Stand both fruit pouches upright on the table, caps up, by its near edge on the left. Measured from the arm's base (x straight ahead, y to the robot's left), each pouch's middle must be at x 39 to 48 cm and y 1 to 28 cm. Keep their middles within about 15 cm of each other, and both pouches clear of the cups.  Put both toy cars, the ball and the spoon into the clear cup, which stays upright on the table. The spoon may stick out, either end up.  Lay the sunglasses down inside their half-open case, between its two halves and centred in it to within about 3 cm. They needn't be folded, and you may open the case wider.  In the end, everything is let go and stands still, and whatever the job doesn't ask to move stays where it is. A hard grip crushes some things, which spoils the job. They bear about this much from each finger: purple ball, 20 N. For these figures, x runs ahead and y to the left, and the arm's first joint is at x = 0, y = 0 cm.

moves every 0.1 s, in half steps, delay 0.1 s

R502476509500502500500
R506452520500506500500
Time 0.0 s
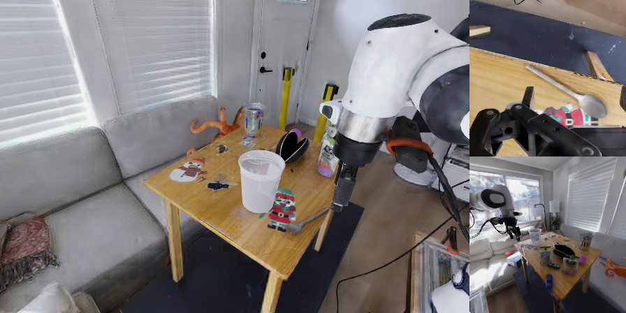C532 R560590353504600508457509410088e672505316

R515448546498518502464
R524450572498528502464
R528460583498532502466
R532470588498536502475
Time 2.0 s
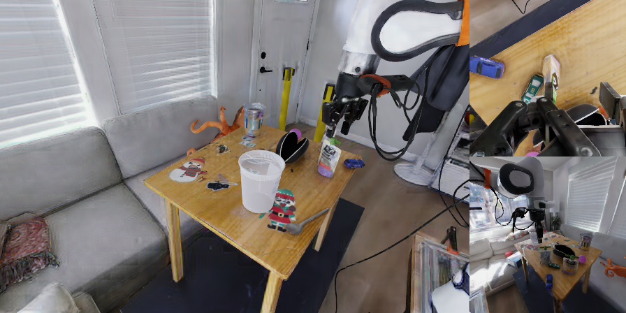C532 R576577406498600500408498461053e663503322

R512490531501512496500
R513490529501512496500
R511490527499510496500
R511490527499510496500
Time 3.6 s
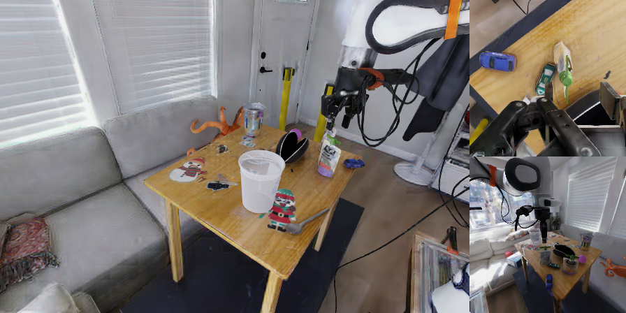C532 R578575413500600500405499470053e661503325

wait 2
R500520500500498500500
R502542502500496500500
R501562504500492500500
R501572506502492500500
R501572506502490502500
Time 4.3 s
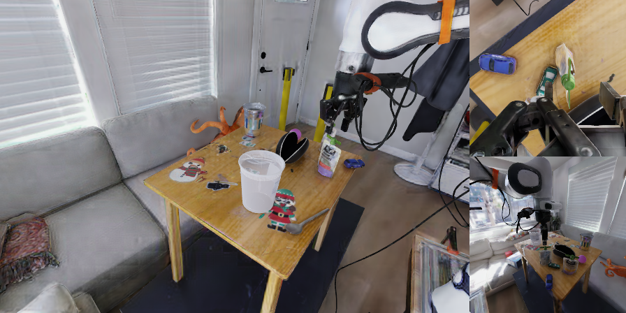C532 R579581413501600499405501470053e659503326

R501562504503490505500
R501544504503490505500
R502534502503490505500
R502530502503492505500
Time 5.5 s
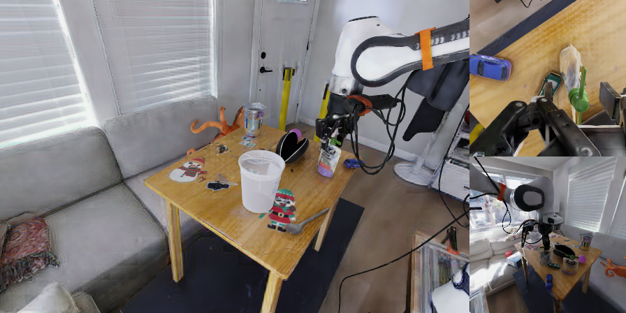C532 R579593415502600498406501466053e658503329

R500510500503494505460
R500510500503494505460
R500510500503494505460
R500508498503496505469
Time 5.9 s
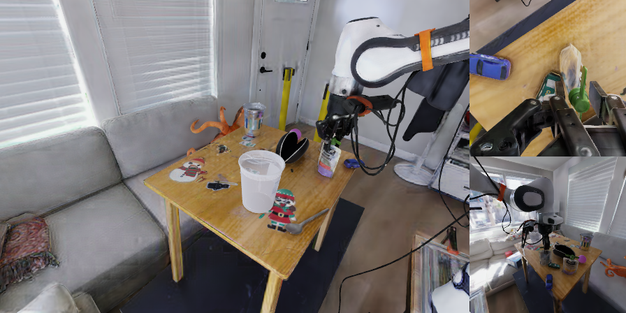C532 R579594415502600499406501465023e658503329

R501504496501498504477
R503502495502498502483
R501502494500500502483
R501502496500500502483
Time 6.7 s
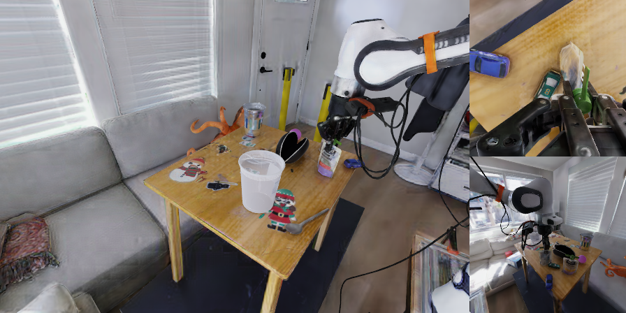C532 R579594415499600500407500463018e659503327

R499502496
R499502496
R499502496
R499502496
R499502496
R499502496
R499502496
R499502496
R489482482
R478460465
R464424446498508500490
R453386438500516500490
R441402437502520500490
R435434438504522501490
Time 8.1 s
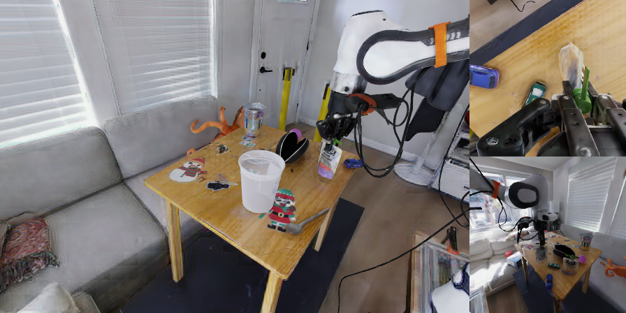C532 R573586405499600498406499466018e660503325

R432472440502522498490
R449488459503518496490
R449502461500518498490
R450508466500518498490
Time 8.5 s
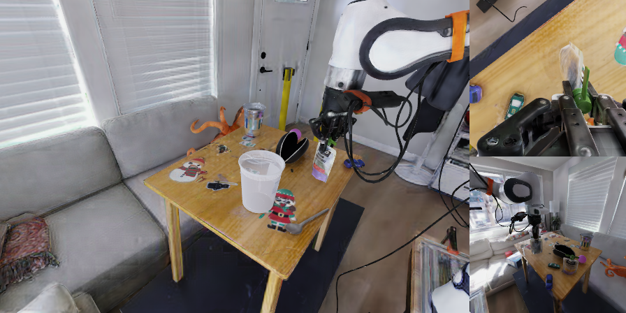C532 R566585396500600499404499473018e660503323

R448512465502518500490
R447512469504516501490
R455506481504512503490
R465508493504510503490
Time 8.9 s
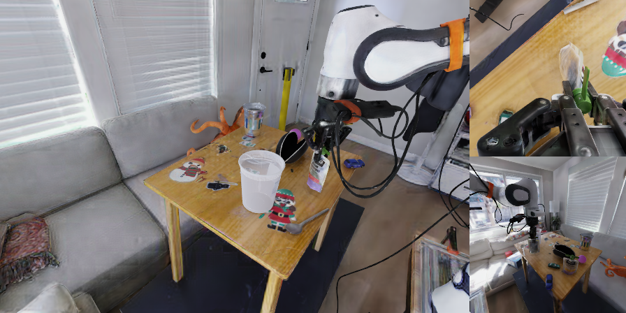C532 R560589389501600498402501478018e658503324

R473508503504508503490
R476510506504508503490
R476508506504506503490
R476506506504506503490
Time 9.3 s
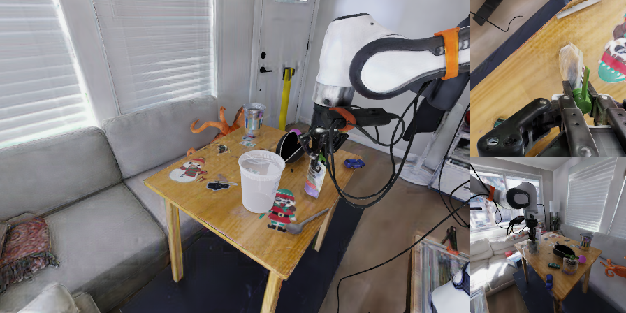C532 R559592388501600498402501480018e657503324

R477504504504506503490
R477504504503506505490
R477504504503506505490
R477502504503506505490
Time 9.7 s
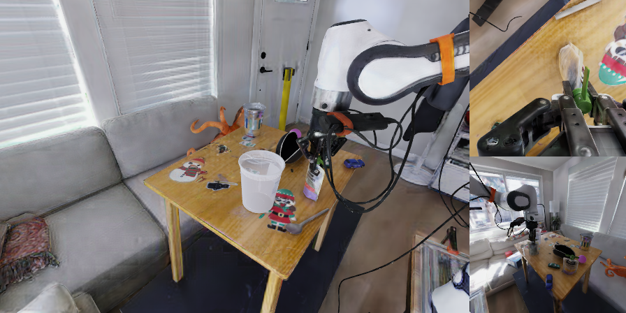C532 R559594388501600498402501480018e657503325

R479502504504504503490
R479502504504504503490
R481502504504504503490
R481502504504504503490
R481502504504504503490
R483502505
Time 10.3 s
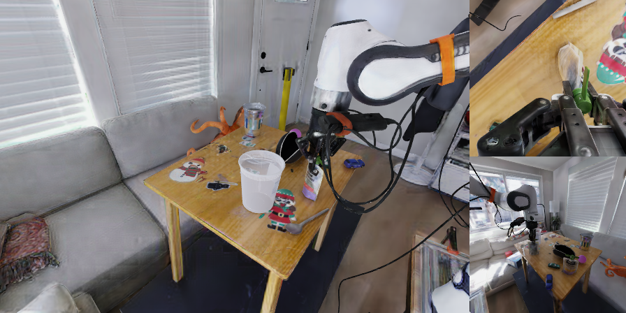C532 R558594388500600499402500480018e657503325

R487502506
R487502506
R489502506
R491502504
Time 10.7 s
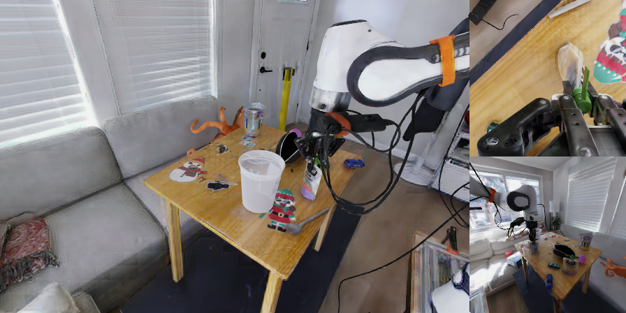C532 R557594388500600499402500481018e657503325

R493502505
R495502505
R495502505500502500522
R495502505500502500522
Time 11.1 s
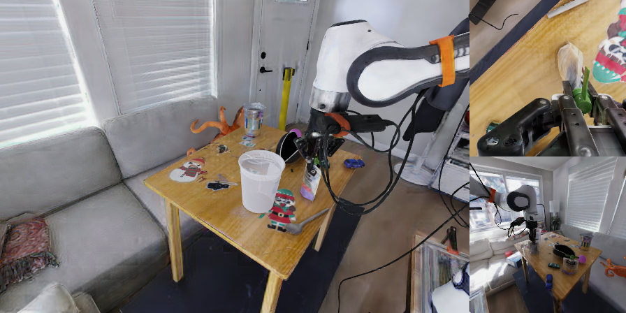C532 R557594388500600500402500481018e656503325

R495502505500502500522
R497498505500502500514
R499492506502502500506
R499488504
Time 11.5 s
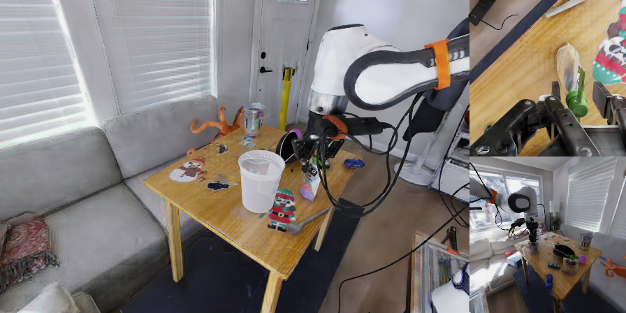C532 R556596388500600499402500482040e656503325

R499488504
R501488504
R501490504
R504492503
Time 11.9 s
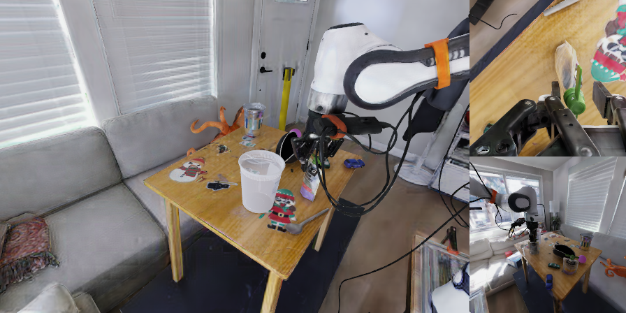C532 R556595388499600500402499483040e656503325

R504496501
R504498499
R504500499
R504500499
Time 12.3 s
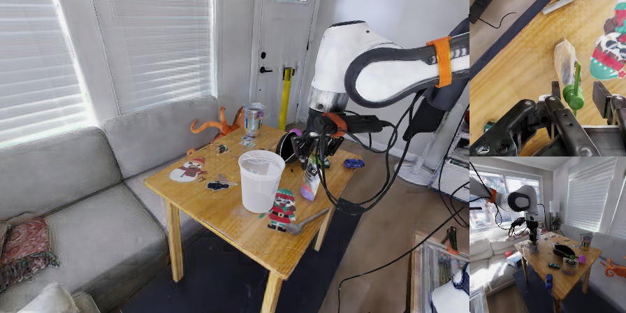C532 R556594388499600500402499483040e656503325

R506500499
R506500499
R504500499
hold
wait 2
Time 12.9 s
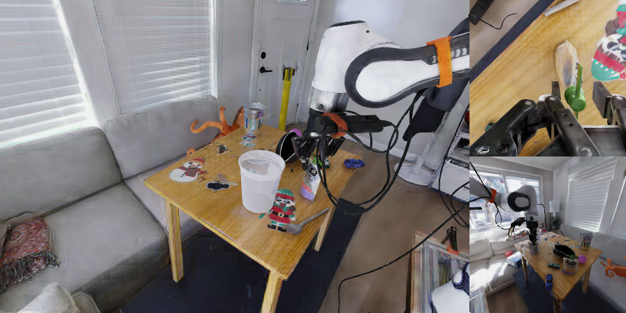C532 R556594388499600500402499483040e656503325

hold
R500476502
R500450502
R501412504
R502384509
R522414531500504500513
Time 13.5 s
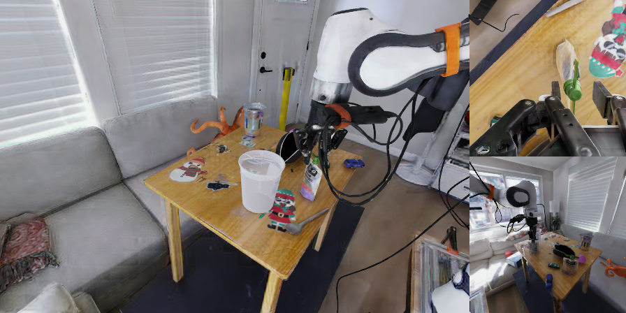C532 R557584388500600500402500483040e657503324

R539454552500508500513
R550496567498512500511
R557520574498512500500
R559528573498510500500
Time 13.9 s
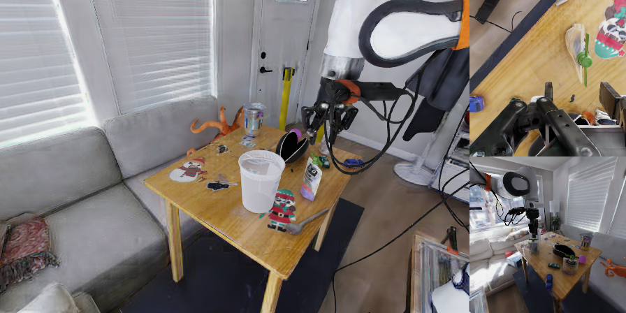C532 R563577396500600501401500490053e659503323

R558532569498510500500
R556534568498510500500
R555536572500510502500
R551536571500508502500
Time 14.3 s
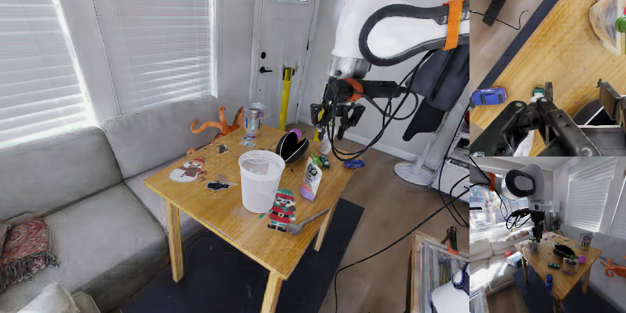C532 R573580406501600499400501498053e659503324

R547546572502510502500
R542552567502510502500
R530550553502508502500
R519556540514502503500
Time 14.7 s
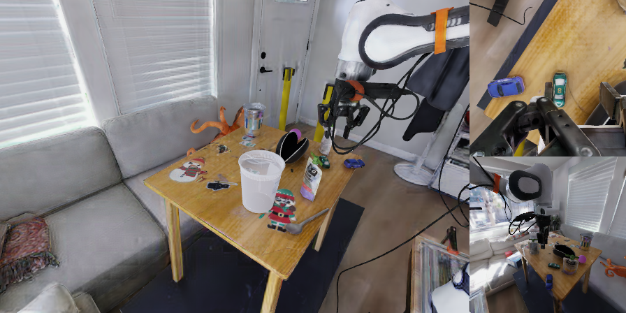C532 R581585415502600498400502506053e659503325

R510556533524498503500
R506554522528496502500
R504540509522498502500
R504532501520500502500
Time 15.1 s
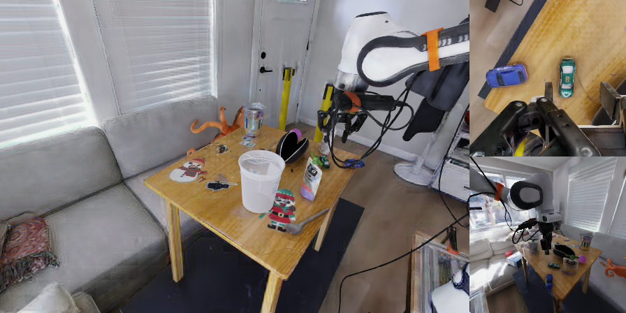C532 R583592420503600508400502505053e659503325

R504526501520500504500
R504526503520500504500
R502528500518500503500
R502528500516500503500
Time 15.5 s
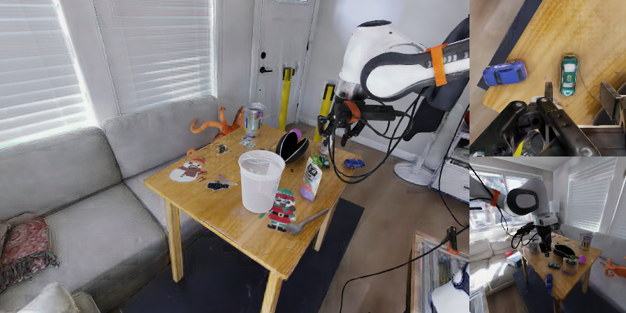C532 R583594420503599516400502505053e660503323

R502528500516500503500
R502526502514500503500
R502520500512500502500
R500514500507500504500
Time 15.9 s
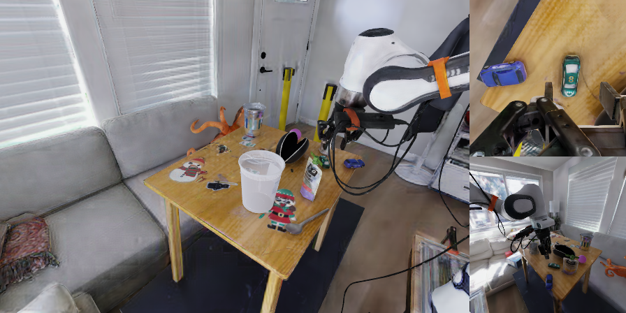C532 R584597420504598521400503506053e661503321

R500510502505500505500
R500508502505500505500
R498508502505500505500
R498508502505498503500
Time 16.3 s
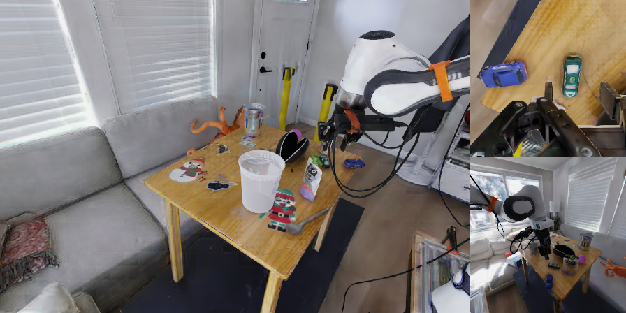C532 R584598420503597522400502506053e661503321

R500506500
R500504500
hold
hold
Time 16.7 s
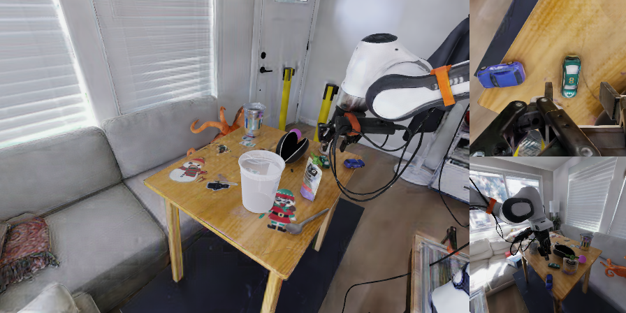C532 R584599420502597524400501505053e661503320

hold
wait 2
R498510500512502500500
R496520499527502499500
R497528495537502497500
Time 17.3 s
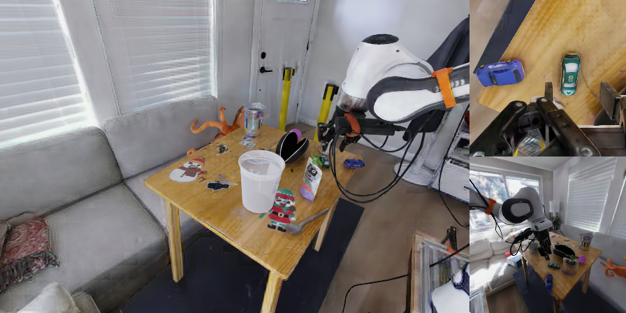C532 R583599421502596530400500506053e661504318

R500532490541500498500
R504532493541500498500
R507528497541502498500
R509532506531502500500
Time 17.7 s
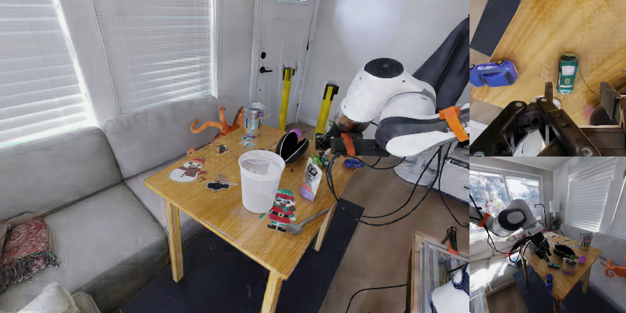C532 R582604421504586550400501505053e660504314

R508534510518502500500
R506528513508502502500
R502522519
R498520520
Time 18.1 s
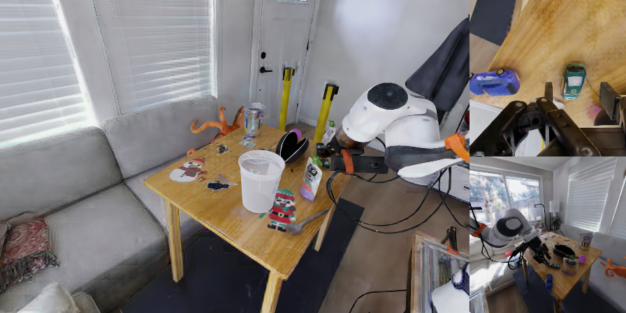C532 R583609421504582557400501506053e657504312

R494520519
R494522519
R493520517
R492520519
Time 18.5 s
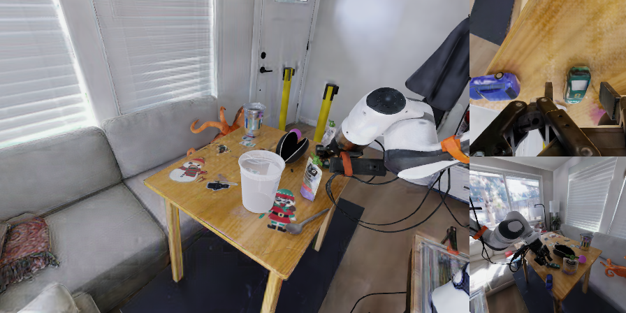C532 R584612423504582557400501506053e655504314

R492518519
R491512516
R489506514
R489502512498500500460
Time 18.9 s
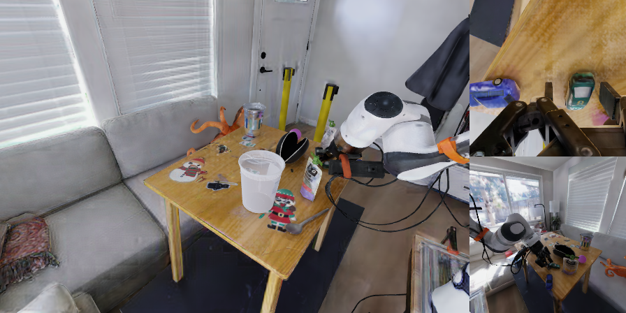C532 R584614424504582557400501506053e654504316

R489498512500500500460
R489498512500500500460
R492498509500500500460
R495500505498500500469
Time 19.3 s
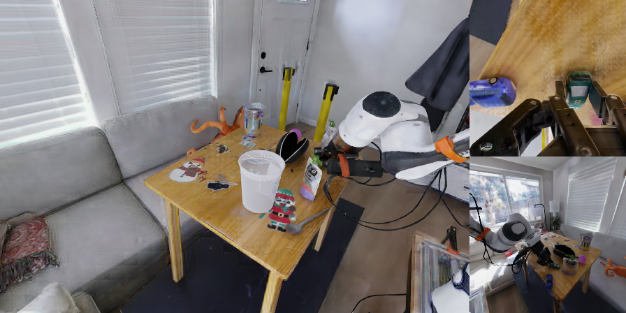C532 R583614425504582557400501506026e653504317

R500500502498500500474
R502500500500500500474
R504500499500500500474
R505500497
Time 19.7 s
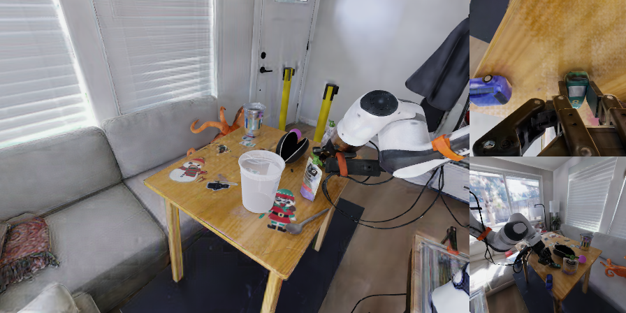C532 R583614425504582557400500506026e653504318

R505500497
R505500497
R505500497
R505500497
R505500497
R505500497
R505500497
R505500497
R505500497
R503500496
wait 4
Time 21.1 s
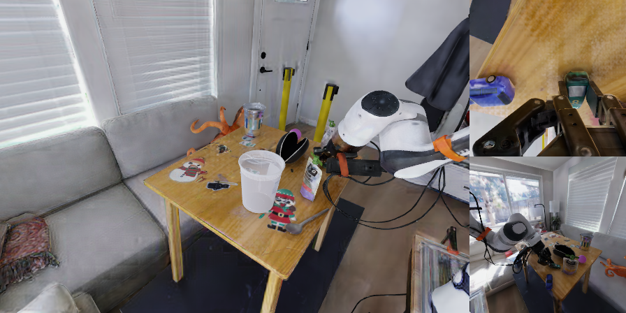C532 R583614425504582557400500506026e654504317

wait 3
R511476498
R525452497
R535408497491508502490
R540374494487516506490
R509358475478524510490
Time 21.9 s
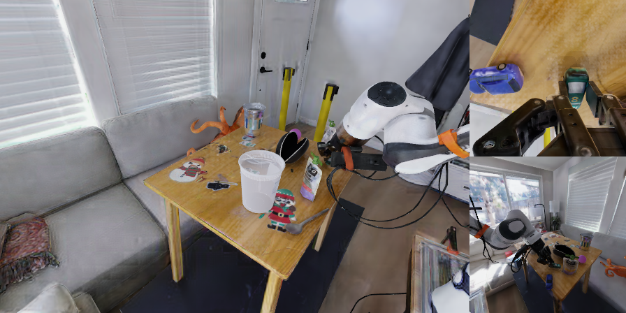C532 R587605425504584554400499510017e658504313

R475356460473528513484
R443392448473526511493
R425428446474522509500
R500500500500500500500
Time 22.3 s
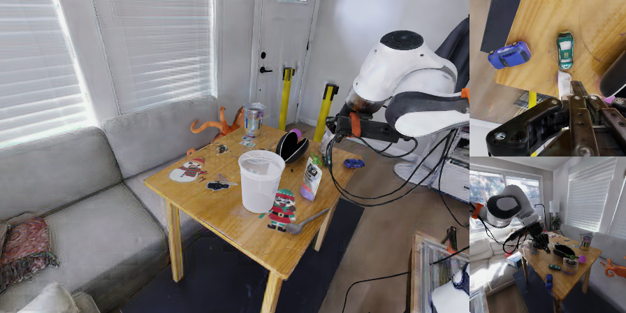C532 R583586419504589545403493522000e665506307

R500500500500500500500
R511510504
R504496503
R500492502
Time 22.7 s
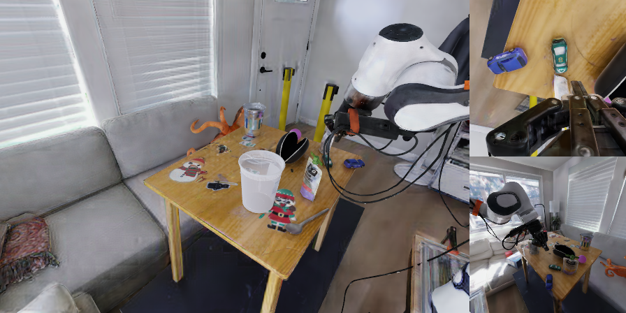C532 R583587418504590544403493522000e666506308

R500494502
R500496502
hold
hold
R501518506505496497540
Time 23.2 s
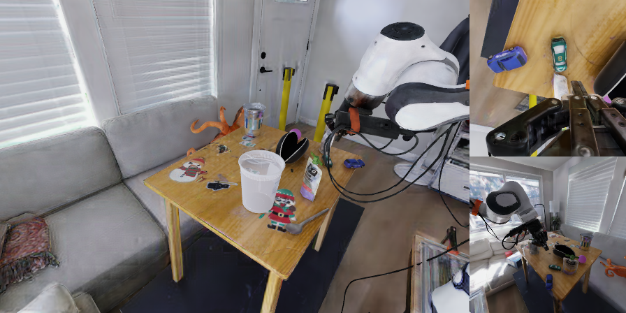C532 R583586418503589545403493522000e666506307

R504540511509492494540
R507568516516488489540
R510590520519486485540
R507584518518488489533
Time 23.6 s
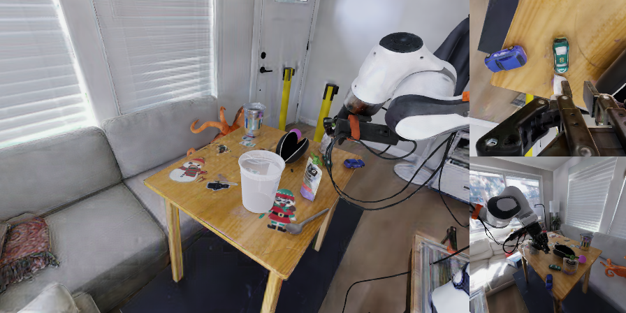C532 R584593420505587550401496516028e664506307

R504580521514492493524
R501568525511494494516
R501558527509496496507
R497552524509498498500
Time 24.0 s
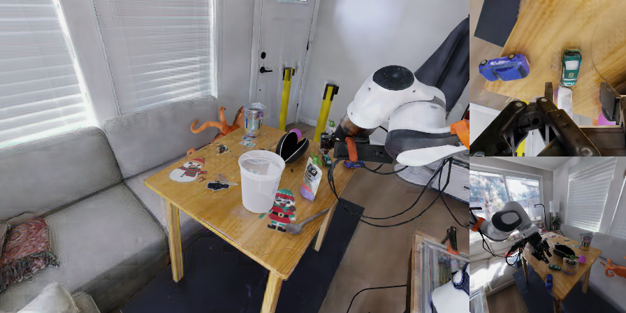C532 R586603422506583555401500511053e660505309

R494540519
R493534517
R493528517
R493524517
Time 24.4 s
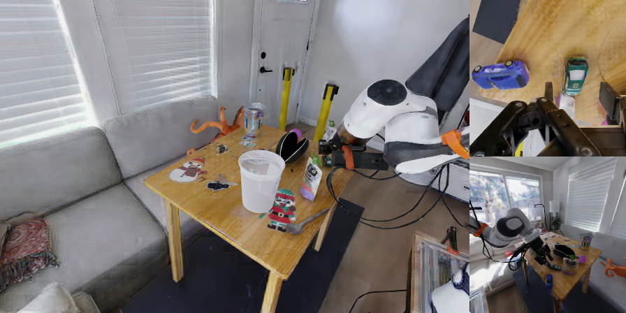C532 R586608425507582557401501510053e656504312

R493524517
R493522517
R493522517
R491520516
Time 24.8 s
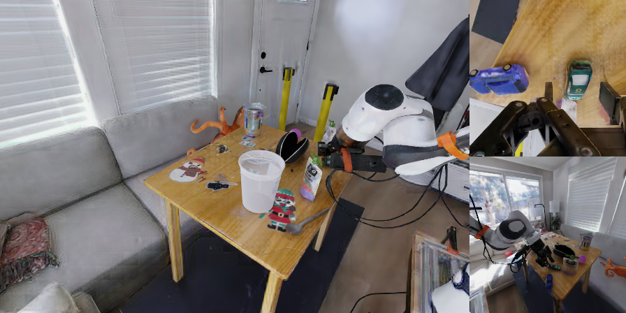C532 R587611426507582557401501510053e654504314

R489516512
R488510510
R488506510502500502460
R488502510502500502460
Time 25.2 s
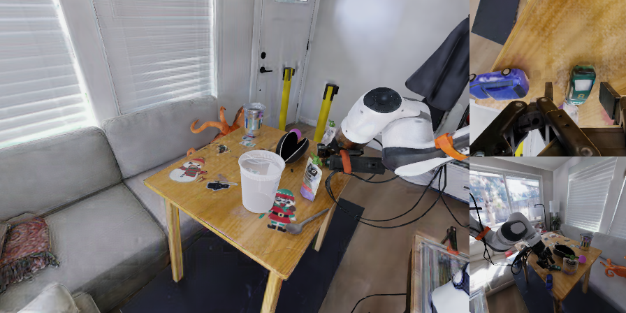C532 R587613427507582557401501510050e653504316

R488502510502500502460
R488502510502500502460
R490502508502500502469
R493504507500502502475
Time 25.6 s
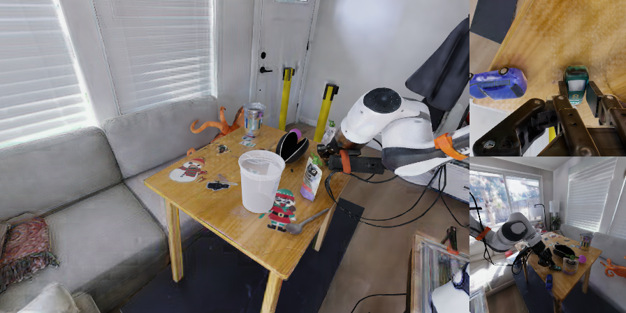C532 R586612427506582557400501510026e653504316

R493504503500502502475
R496504499500500502475
R498504498
R501504496
